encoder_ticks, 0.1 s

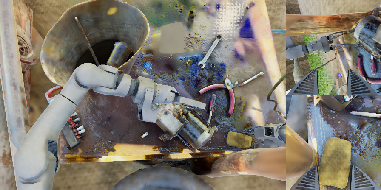R joints -3 -73 -55 -93 13 -12 78, 474 -306 21, -1 39 -92, 100 2 -1, 70. L joints -34 45 83 -71 39 -68 4, 536 -48 263, 0 -89 -45, 25 44 -87, 63. Camera 257 89 1132, 32 6 -94, 11 -99 -2
2015,1213,1418,995,2199,1915,2938,70,1662,2564,2995,1241,2487,1272,2091,63

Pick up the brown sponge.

2016,1211,1420,996,2204,1918,2937,28,1662,2564,2995,1241,2487,1272,2091,64
